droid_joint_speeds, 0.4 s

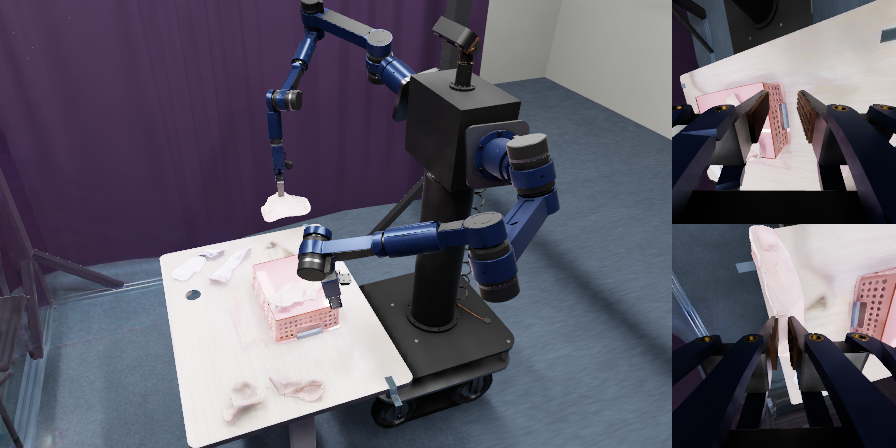R joints -12 19 -113 -82 -60 62, 402 -361 179, 1 14 -99, 17 97 14, 8. L joints 12 41 -75 56 -70 -19, 415 240 188, -24 -33 -91, 11 93 -36, 29. Camera 774 1242 1159, -28 -78 -56, -94 34 0

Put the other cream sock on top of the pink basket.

[0.01, 0.08, 0.04, -0.01, 0.02, 0.00, 1.00, 0.00, 0.00, 0.00, 0.00, 0.00, 0.00, 0.60]
